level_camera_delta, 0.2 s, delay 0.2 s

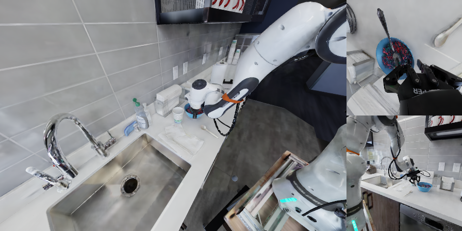R 152 534 621, 10 91 39, -21 41 -89, 31. Camera 596, -2 65 76, 100 3 0

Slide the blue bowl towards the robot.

R497504503500500500499
